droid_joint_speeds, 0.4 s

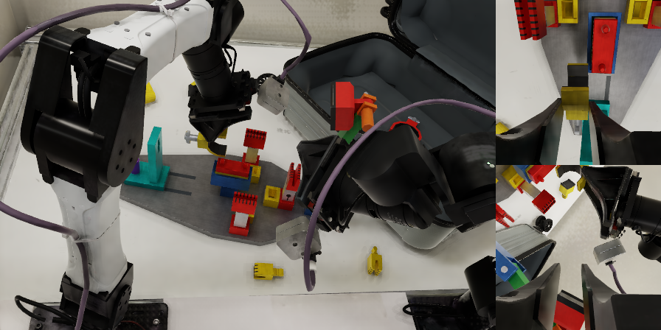R joints 85 73 62 -34 35 -83, 148 14 250, 62 54 -57, 14 64 75, 22. L joints -26 98 87 -70 21 74, 290 133 154, -1 -38 -92, -98 19 -6, 24. Camera -252 190 710, 63 -15 -76, -8 -99 13

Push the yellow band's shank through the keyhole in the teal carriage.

[0.00, 0.00, 0.00, 0.00, 0.00, 0.00, 0.75, 0.09, -0.11, -0.15, -0.05, 0.03, 0.06, 1.00]
